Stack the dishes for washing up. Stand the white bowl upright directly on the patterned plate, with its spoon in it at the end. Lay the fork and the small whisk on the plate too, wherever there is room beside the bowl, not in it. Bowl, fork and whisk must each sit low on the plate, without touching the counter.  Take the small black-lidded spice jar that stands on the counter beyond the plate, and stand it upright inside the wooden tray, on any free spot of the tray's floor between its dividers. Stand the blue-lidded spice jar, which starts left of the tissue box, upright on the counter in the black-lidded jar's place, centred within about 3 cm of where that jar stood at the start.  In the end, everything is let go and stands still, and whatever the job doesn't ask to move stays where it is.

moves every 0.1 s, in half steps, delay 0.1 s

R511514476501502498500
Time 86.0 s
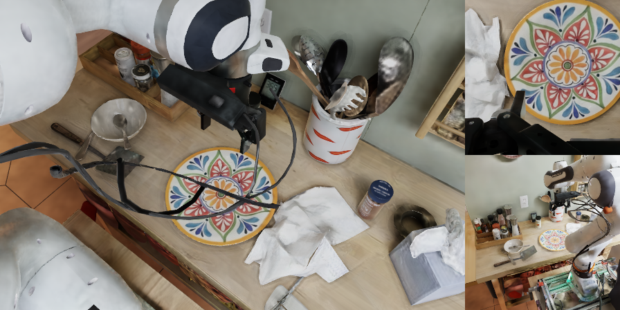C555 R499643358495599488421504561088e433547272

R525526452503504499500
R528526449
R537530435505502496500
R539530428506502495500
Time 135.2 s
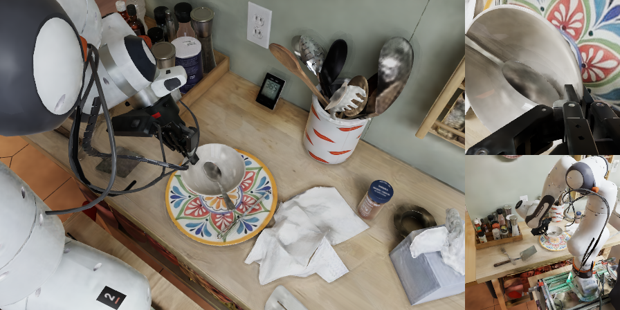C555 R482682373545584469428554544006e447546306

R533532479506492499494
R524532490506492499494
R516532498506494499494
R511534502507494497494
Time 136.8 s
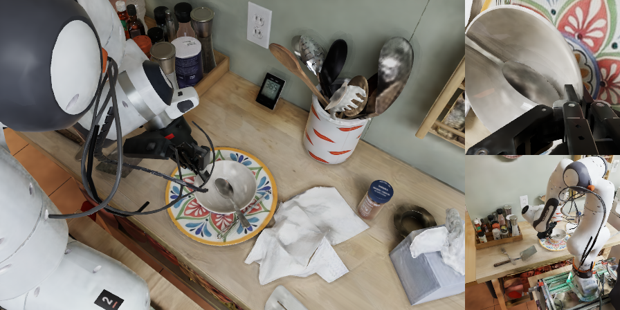C555 R488691368546584470427554541006e449547309

R503514507506500499515
R499514502503500499506
R497512498
R497510498
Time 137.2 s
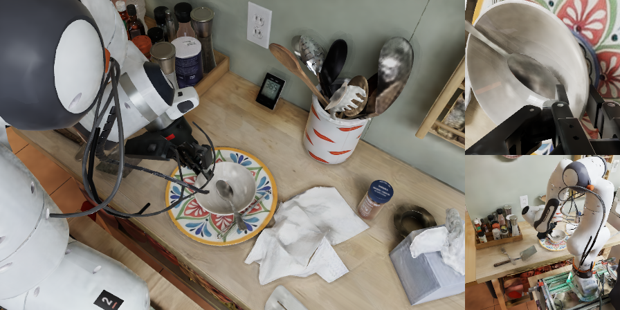C555 R488692370547584473427554542021e450547310

R497506498
hold
hold
hold
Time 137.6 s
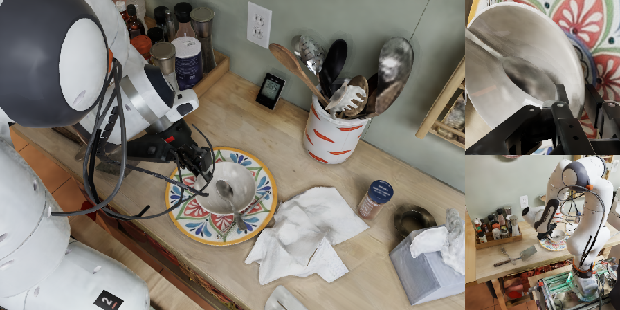C555 R488693369547584473427554542021e450547310

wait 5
R484472509
R469448517
R445438531503498507529
R425434539504496512529
R420438540502492516526
R415450539502490518518
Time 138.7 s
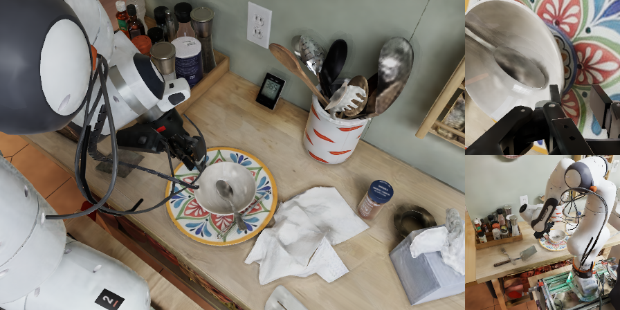C555 R482688375544587477425550544037e447546306

R411462541503488521509
R410470540501488523500
R408478544503488524500
R404482549504488527500
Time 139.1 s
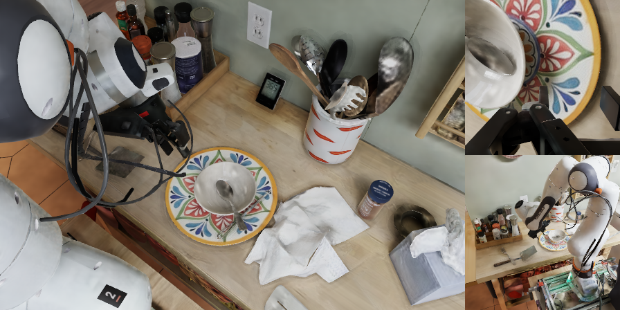C555 R469683382537591482419541542050e444546303

R404484549505488525500
R402488552505488525500
R401492554505488525500
R401496554503488524500
